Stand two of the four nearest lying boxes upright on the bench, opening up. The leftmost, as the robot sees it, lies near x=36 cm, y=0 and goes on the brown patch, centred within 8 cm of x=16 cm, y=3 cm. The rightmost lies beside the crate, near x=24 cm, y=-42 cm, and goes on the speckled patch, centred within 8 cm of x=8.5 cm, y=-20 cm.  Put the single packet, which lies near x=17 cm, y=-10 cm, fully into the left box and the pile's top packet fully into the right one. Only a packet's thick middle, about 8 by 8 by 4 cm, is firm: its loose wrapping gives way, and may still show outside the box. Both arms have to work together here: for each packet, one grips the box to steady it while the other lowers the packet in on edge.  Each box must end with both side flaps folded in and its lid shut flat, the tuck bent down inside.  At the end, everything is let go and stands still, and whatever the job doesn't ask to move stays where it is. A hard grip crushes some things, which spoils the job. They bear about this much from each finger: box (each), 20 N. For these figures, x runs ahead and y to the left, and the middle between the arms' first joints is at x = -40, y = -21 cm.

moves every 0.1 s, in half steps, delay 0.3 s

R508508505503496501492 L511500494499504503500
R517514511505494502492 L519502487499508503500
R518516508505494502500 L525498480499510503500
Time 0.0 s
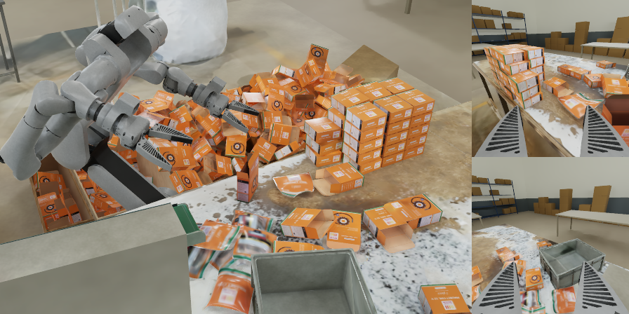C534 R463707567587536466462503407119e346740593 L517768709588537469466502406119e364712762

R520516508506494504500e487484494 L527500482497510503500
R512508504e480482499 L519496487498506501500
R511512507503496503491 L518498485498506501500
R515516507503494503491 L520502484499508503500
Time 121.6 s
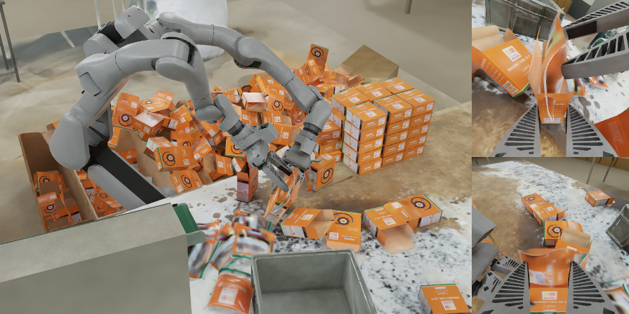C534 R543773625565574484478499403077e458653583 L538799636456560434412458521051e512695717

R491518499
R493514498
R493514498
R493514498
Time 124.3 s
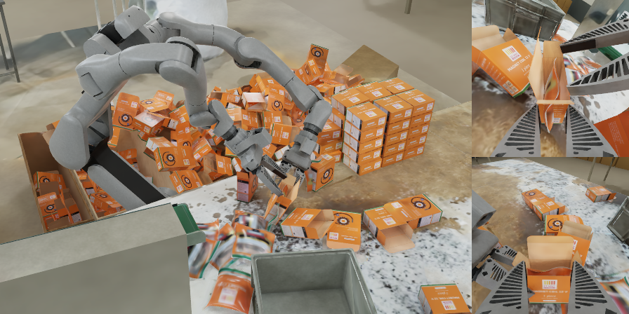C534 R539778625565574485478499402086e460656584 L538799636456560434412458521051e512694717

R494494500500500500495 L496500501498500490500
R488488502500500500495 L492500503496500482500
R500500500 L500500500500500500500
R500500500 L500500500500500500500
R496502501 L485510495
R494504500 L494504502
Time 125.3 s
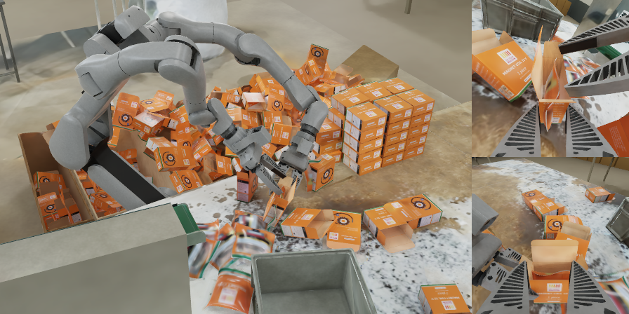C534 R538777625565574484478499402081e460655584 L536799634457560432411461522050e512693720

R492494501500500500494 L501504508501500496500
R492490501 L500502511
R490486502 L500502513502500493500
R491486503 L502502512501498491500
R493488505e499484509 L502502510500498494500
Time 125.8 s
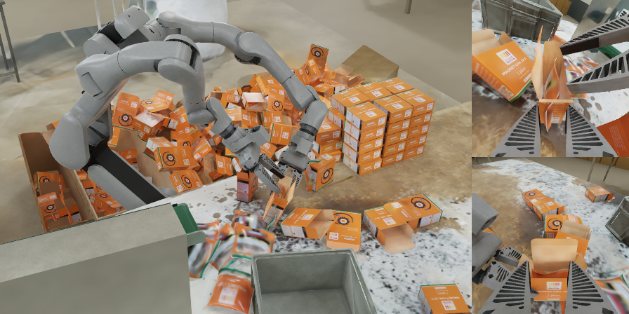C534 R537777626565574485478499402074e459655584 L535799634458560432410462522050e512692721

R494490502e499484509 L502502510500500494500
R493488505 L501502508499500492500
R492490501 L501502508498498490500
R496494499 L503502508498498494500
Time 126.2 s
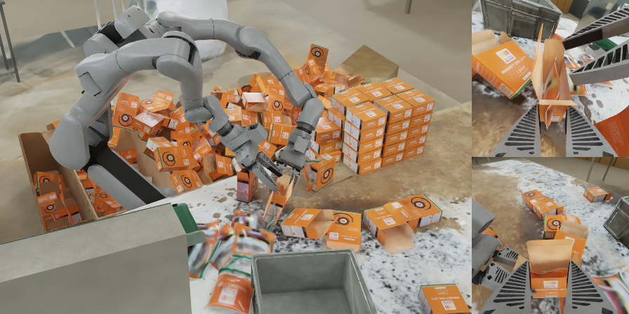C534 R535774626565574484478499403072e459652584 L535799636461562432408466522050e513688726

R496494501 L503500508498500494500
R494494502 L502502506499500492500
R494492502 L499502504499498492500
R494492502 L500502506500498494500
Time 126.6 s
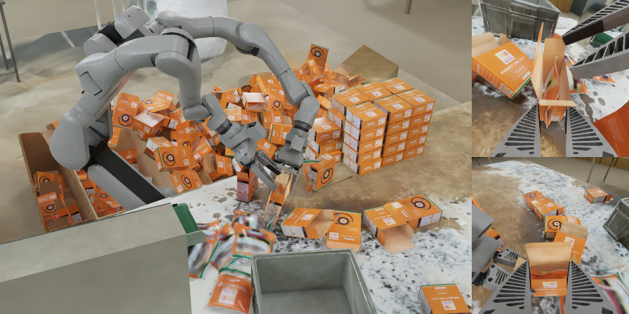C534 R533773626565574485478499402072e458651585 L534799637464563431407471522050e513686731

R496492501 L500502506499500492500
R497494503 L501502504499500492500
R497494503 L501500504499498492500
R496494501 L501500504499498492500
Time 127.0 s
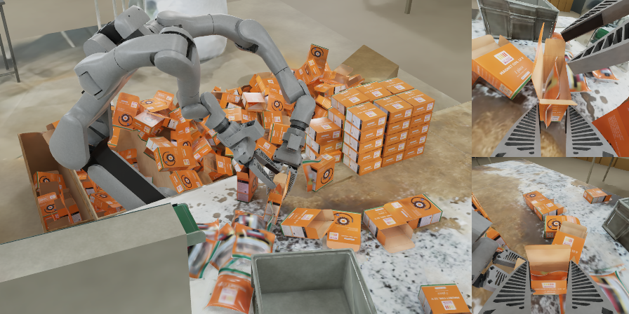C534 R532772626565574484478499402072e458650584 L534799637467564430405476522050e513684734

R496494501
R496494501 L502498499498500494507
R497494503 L500498500497500492500
R497494503 L497498499497500491500
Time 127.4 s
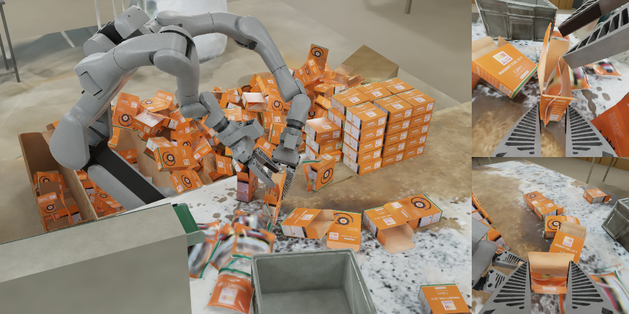C534 R532771626565574485478499402072e457649584 L533800638471565430404481522049e512683737

R497496503 L499498498497500492500
R498496501 L499498498497498492500
R498496501 L497500499497500492500
R496496501 L498498501498500494500
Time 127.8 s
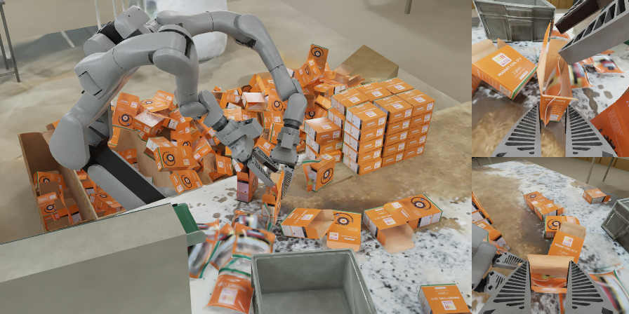C534 R531770627565574484478499402072e457648584 L533800638474566429404486523049e512682739

R499496503 L498500501498500494500
R501496502 L498500501500500494500
hold
hold
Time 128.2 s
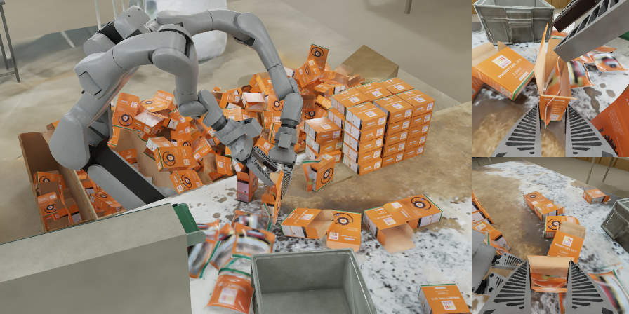C534 R530770627565574485478499402072e457648584 L532800638478566428403492523048e511681742

hold
hold
R490506495500498500495
R481512488500496500495
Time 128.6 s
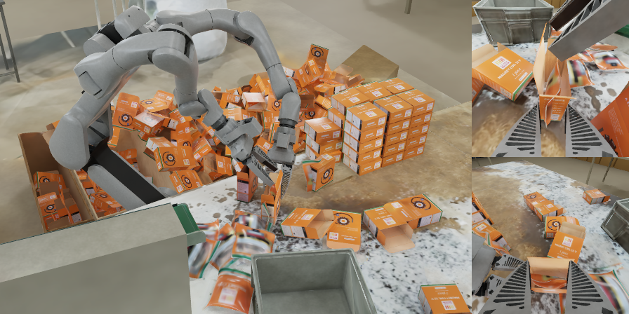C534 R531769627565574485478499402072e456648584 L532800638479566428403494523048e511680743

R480510486
R483508489500496500500
R483510489
R489506493500496500500
R487508494502494499495
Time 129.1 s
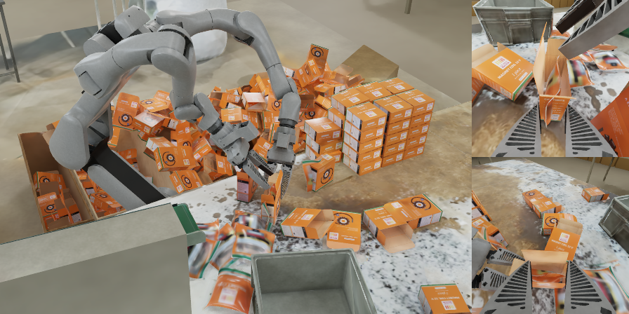C534 R527772624565575485479499402067e456648583 L532800638479567428403494523048e511680743

R484510491502494499495
R483510487e498496501
R483510489499496498500e499496503
R483510489500494500500
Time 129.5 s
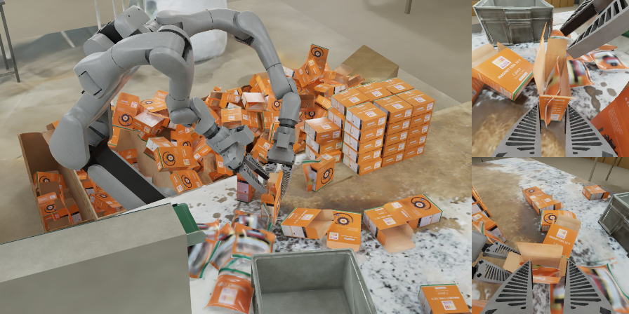C534 R524774622565575486481498402064e455647582 L532800638479567428403494523048e511680743

R491516488500494500495
R503516484500496500495
R506518483
R505514490
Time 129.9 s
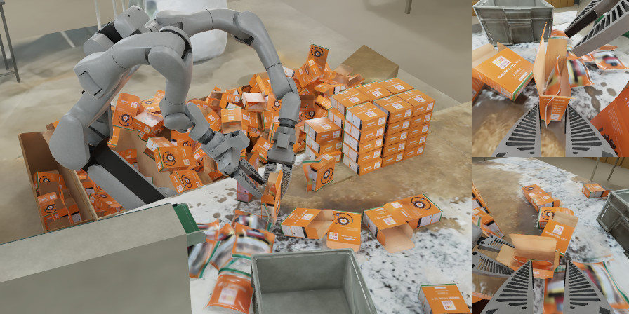C534 R520776618565575488484498401060e454647581 L532800639479567428403494523048e511680743

R512510504500496500495
R522508513500496500495
R516506513
R506502517e500508494
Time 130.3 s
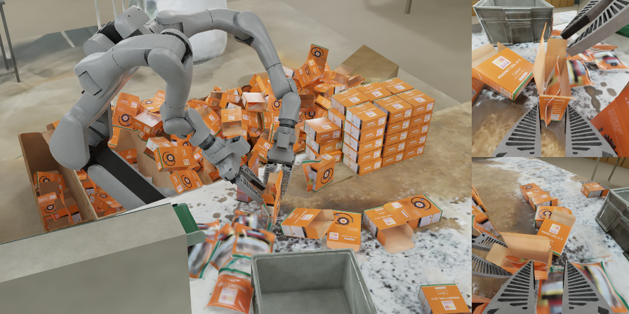C534 R521778614565575488484498401056e453648580 L532800639479567428403494523048e511680743

R504496524e501508496
R504494524
R505500526
R506506528
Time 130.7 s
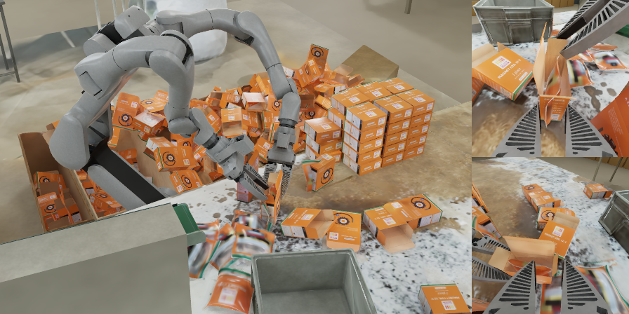C534 R524779616565575489485498401051e454649580 L532800639479567428403494523048e511680743

R504508522
R503514520
R504518524
R503516520
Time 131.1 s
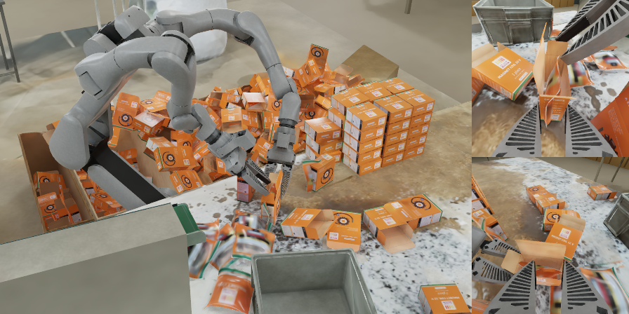C534 R526777622566575489486498401051e456650581 L532800639479567428403494523048e511680743

R502518518
R505520519
R502516516
R501514508
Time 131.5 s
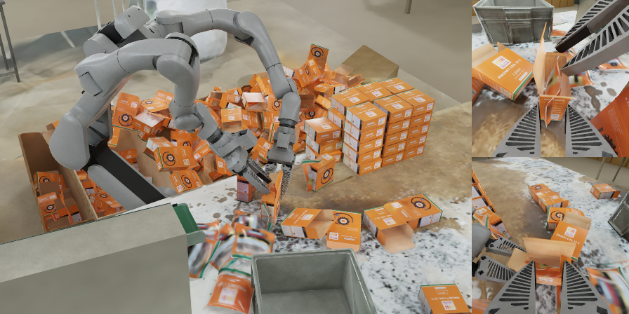C534 R527780626565575489486498401051e459653584 L532800639479567428403494523048e511680743

R501512504
R506500504500484500500
R512488504500468500500e470454483
R517476505500462500500
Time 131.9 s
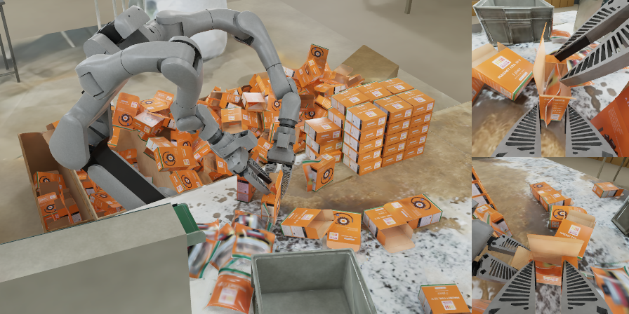C534 R527782629565575489486498401051e460655585 L532800639479567428403494523048e511680743

R517470506499462498500
R509472512499476498500
R500476517499490498500
R493480526499492498500e488492490
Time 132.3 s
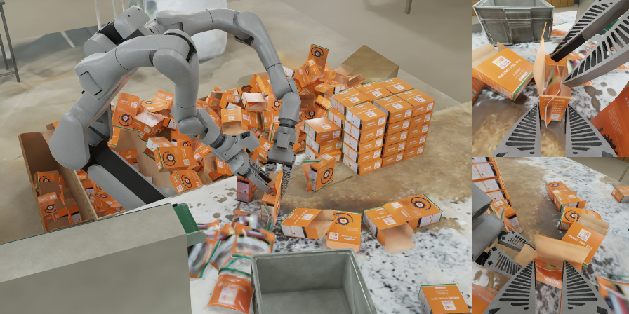C534 R529781630565576504507499400051e456649583 L532800639479567428403494523048e511680743

R489480528500492500500e487494488
R491488516
R501496519
R503502526
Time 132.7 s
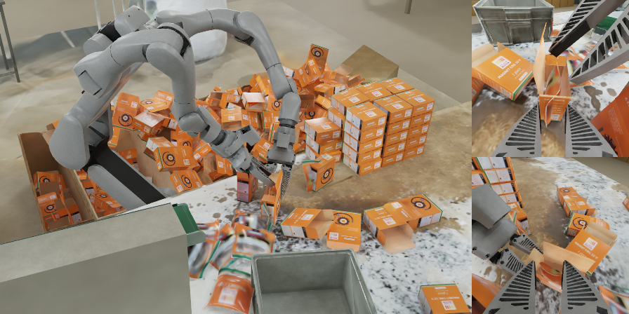C534 R528776633566575509516498401051e453644582 L532800639479567428403494523048e511680743

R504508528
R504512528e516524503
R502512523e512524498
R510514516
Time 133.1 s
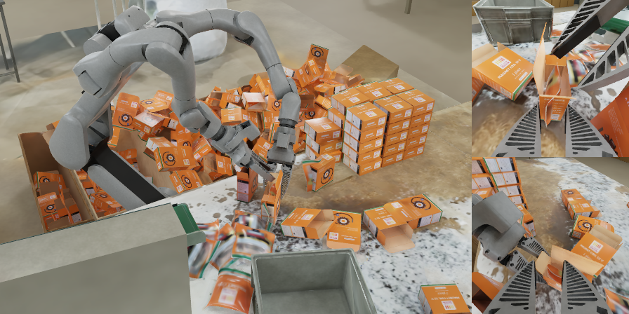C534 R529774638566575510517498401051e453644582 L532800639479567428403494523048e511680743

R519516512
R522518509
R515516505
R505512492
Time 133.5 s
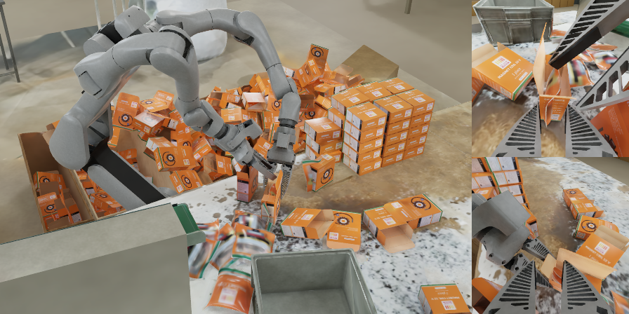C534 R531776641566575510516498401051e455648582 L532800639479567428403494523048e511680743

R501510478
R501508478
R498498484
R495494474e482500473
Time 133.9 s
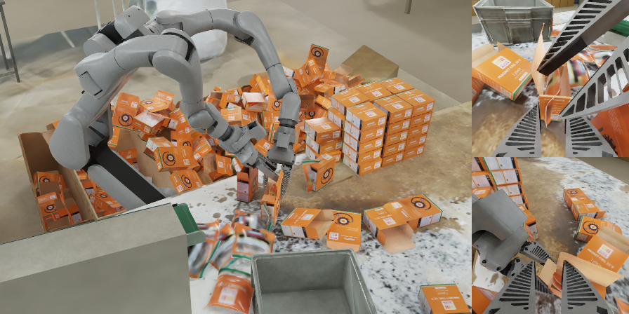C534 R534778641565575510516498401051e456650582 L532800639479567428403494523048e511680743

R492494473e479500471
R493500475
R492504479
R492504484
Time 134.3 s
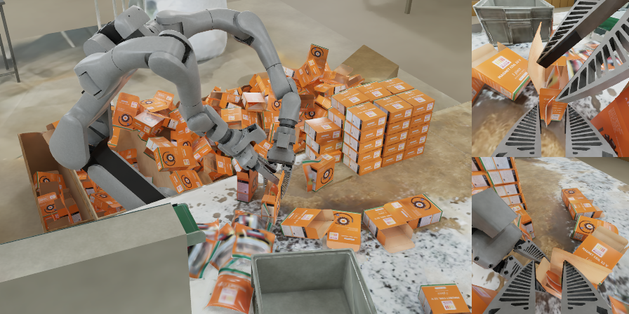C534 R534778637565575510517499401051e454649579 L532800639479567428403494522048e511680743

R495502487
R498502490e488514479
R499504492e489518476
R495510491
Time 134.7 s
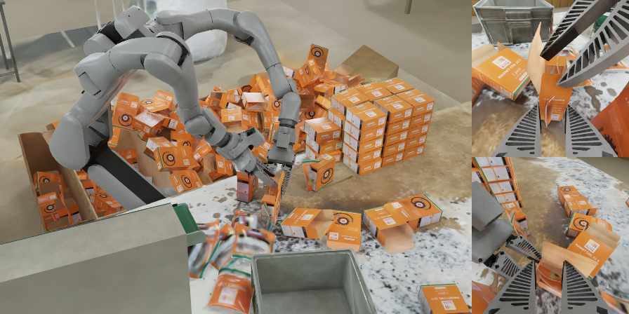C534 R532779632565576509516498401051e451649576 L532800639479567428403494522048e511680743

R495510493
R495510491
R497508492e491518482
R499506496e490520478
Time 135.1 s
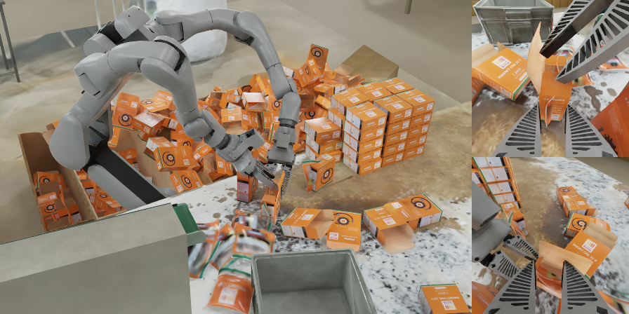C534 R532779630565575510516498401051e449651573 L532800639479567428403494522048e511680743

R498510494
R497508497
R497508497
R497508497
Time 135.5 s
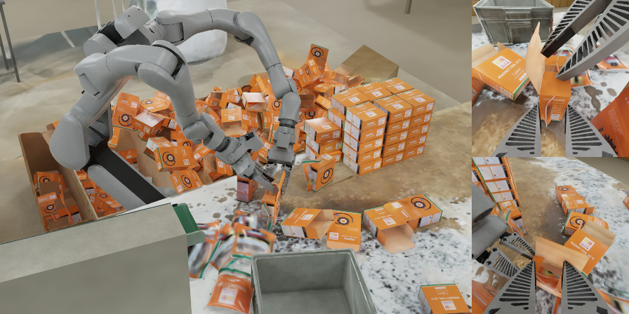C534 R531780628565575510516498401051e448653570 L532800639479567428403494522048e511680743

R497508499e491520482
R497506499e488524479
R497508497
R499508498
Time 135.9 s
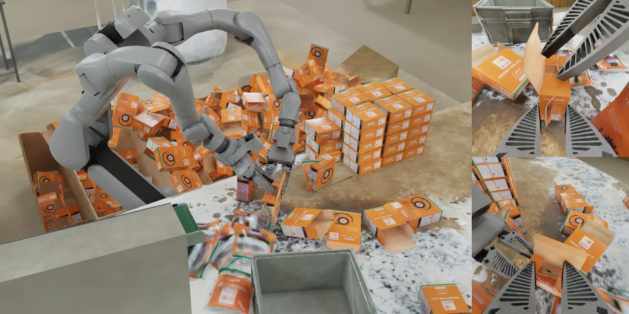C534 R531781627565575510517498401051e447654569 L532800639479567428403494522048e511680743

R499506498
R497506499
R497508499e489522483
R497510499e489526481
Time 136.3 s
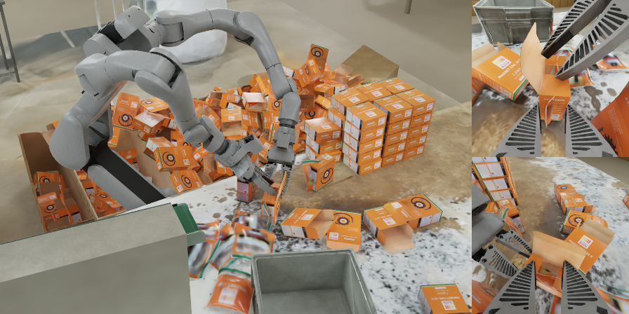C534 R531781627565575510516498401051e446656567 L532800639479567428403494522048e511680743

R497510497
R498508501
R499504503
hold
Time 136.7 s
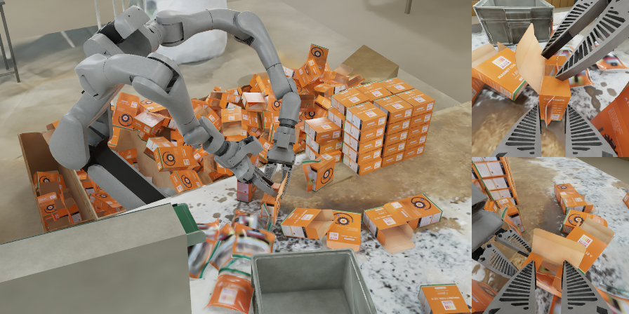C534 R531782626565575510516498401051e444659565 L532800639479567428403494522048e511680743

hold
hold
hold
hold
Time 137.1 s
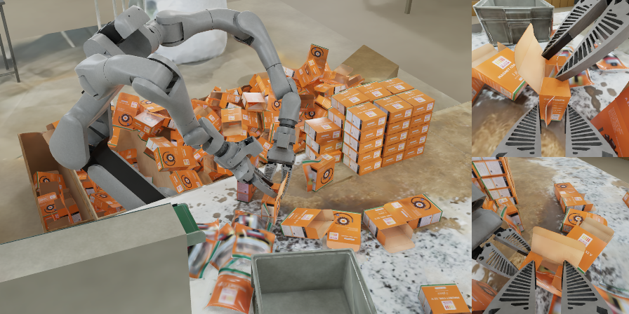C534 R531783626565575510516498401051e444659564 L532800639479567428403494522048e511680743

R494494502505502485500
R488486507511504472500
R477490513517506470500
R477490513519506470500e463600458
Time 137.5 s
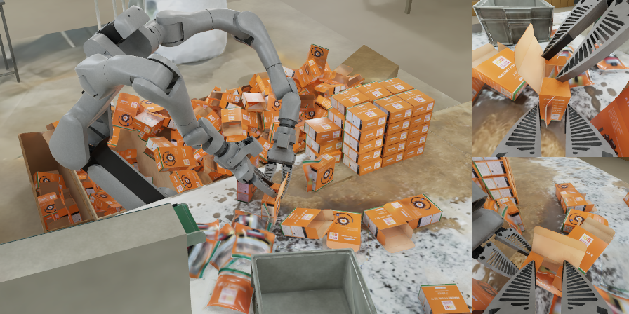C534 R531782626567573510517498401051e444661564 L532800639479567428403494522048e511680743

R476492509521506471500e444614452
R476496494520508473500
R480492492517506481500
R483488495514504486500e435564475
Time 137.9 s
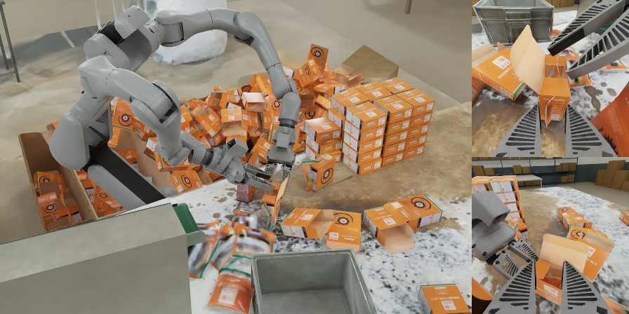C534 R529778629581556516517503401051e441673559 L532800639479567428403494522048e511680743

R490476497512504485500e425562474
R490490489507506489500
R494490489504504494500
R502480493e453506487
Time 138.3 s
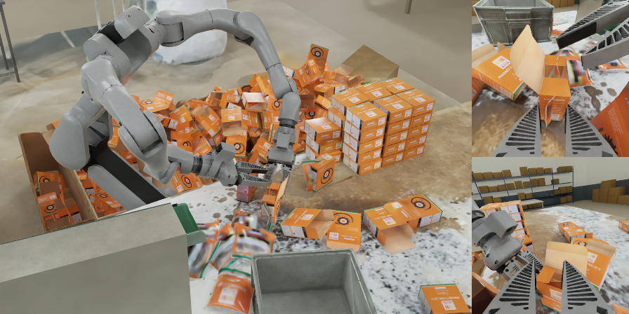C534 R525772630590538520516513402051e430690553 L532800639479567428403494522048e511680743

R505468496e443502485
R504472492
R505470492
R505474496e457506492
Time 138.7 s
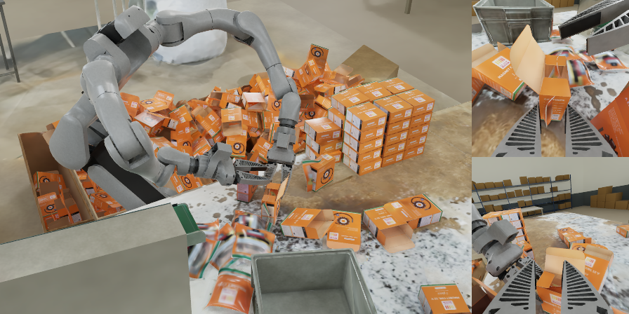C534 R525769629592533519515514402051e421695550 L532800639479567428403494522048e511680743

R514484493e454514496
R516496486
R520496486
R520490491
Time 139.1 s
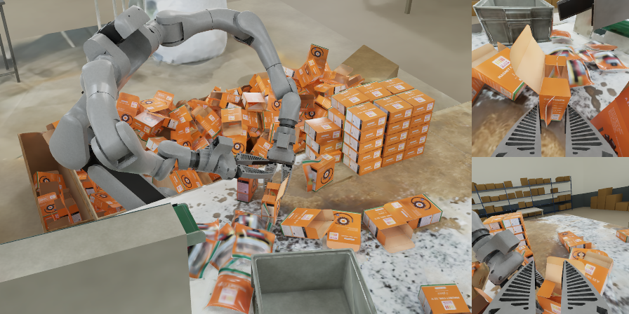C534 R526763629593532520516514402051e414694549 L532800639479567428403494522048e511680743

R524496489e494508500
R526504490e496514501
R520520486
R516516490
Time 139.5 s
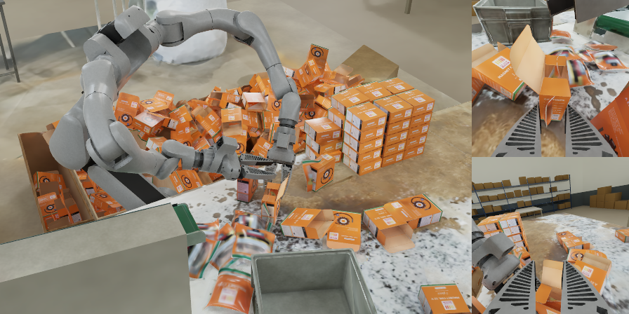C534 R530762627592533519515514402051e412695548 L532800639479567428403494522048e511680743

R515514495
R516516496
R516518496
R509518497
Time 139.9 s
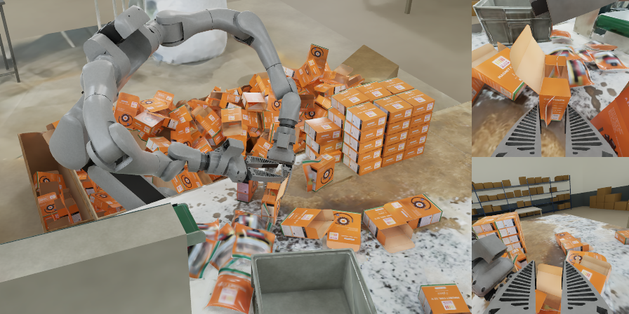C534 R535763625592533519515514402051e412696549 L532800639479567428403494522048e511680743

R504518499
R502518499
R503512501e496516501
R503510501e494516502
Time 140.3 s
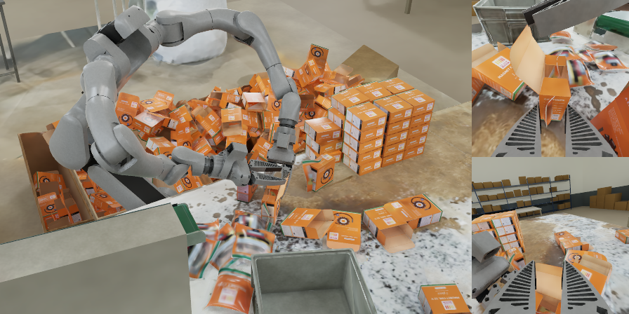C534 R537766624592533519515514402051e415698549 L532800639479567428403494522048e511680743

R497516499
R501514502
R503510503
R501506504
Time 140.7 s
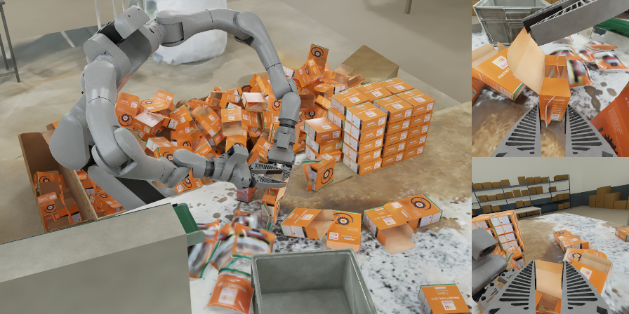C534 R538769624592533519514515402051e414700550 L532800639479567428403494522048e511680743

R503504503
R505502502
R505502502
R505502502
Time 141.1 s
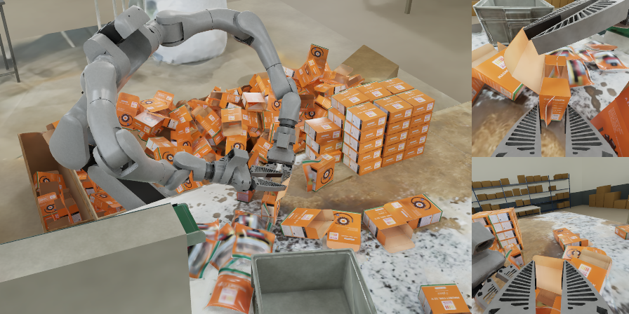C534 R538772623592534518514514402051e415702550 L532800639479567428403494522048e511680743

R504502501
R504502501
R504502499
R504504499
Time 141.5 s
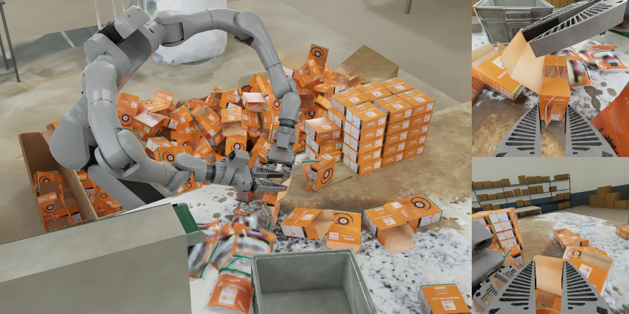C534 R538773623592534519515514402051e416702551 L532800639479567428403494522048e511680743

R504504499
R504502501
R506502500
R506502498
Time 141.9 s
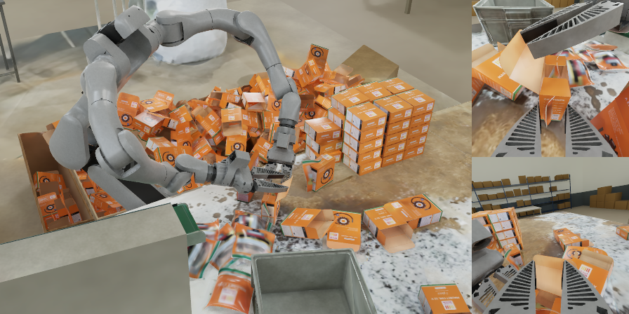C534 R539773623592533519515514402051e416703551 L532800639479567428403494522048e511680743

R506504498
R506504498
R504504499
hold
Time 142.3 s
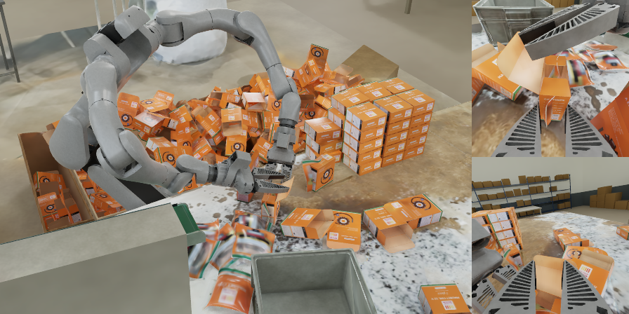C534 R540774623592533519515514402051e417703551 L532800639479567428403494522048e511680743

hold
hold
hold
hold
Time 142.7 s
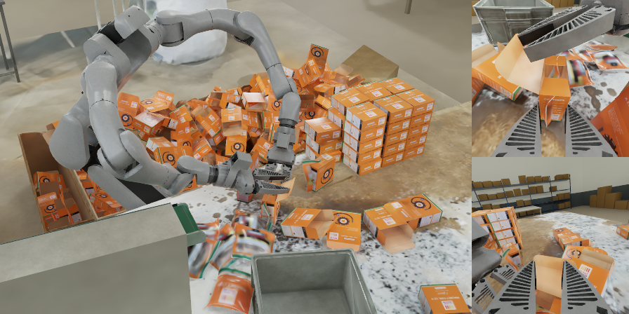C534 R540774623592533519515514402051e417703551 L532800639479567428403494522048e511680743

hold
R499488498
R499476496499500503500
R499472496
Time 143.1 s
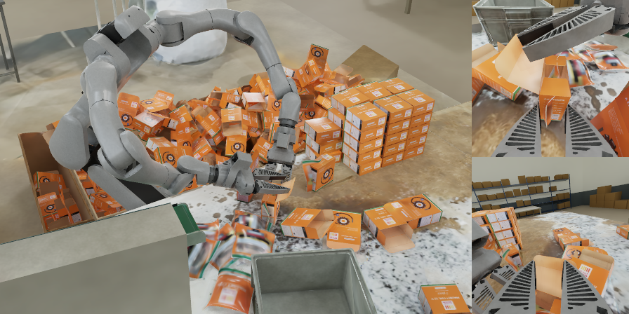C534 R540774623592533519515514402051e417703551 L532800639479567428403494522048e511680743

R507476489492504514500
R512486481487508524500
R513478489489504517500
R517478488489502517500
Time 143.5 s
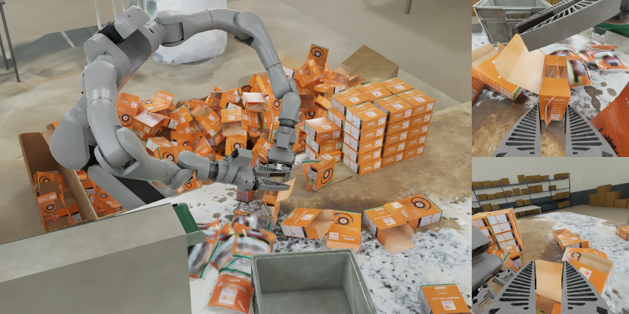C534 R540771622591537518513514402051e417700550 L532800639479567428403494522048e511680743

R518486480486504526500e529454502
R517480489489502517500
R511490490490502519500
R513498483489504529500
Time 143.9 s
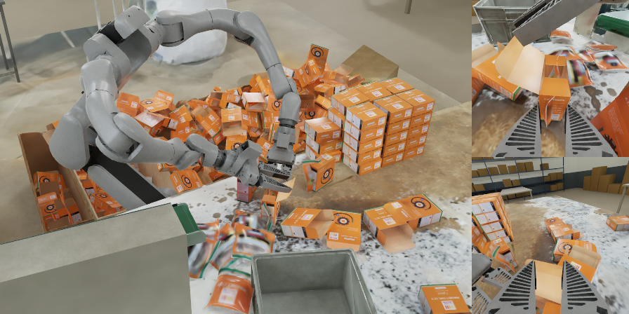C534 R543770618584553510506509401051e420691550 L532800639479567428403494522048e511680743

R518486485490502519500
R518488485492502518500
R518500480491504529500
R519492487492500518500
